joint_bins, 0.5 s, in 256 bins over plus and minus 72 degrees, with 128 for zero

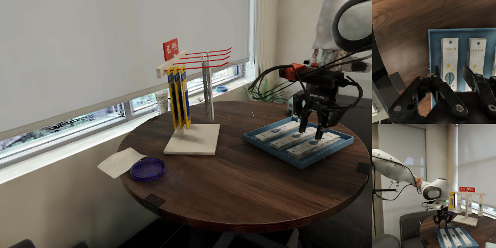R joints 2 -9 -8 -131 7 126 98, 505 -26 69, 6 13 -99, 95 -30 2, 47. Camera 302 626 386, 67 -63 -39, -71 -70 -9

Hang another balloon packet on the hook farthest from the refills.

128 131 129 128 123 128 131 136
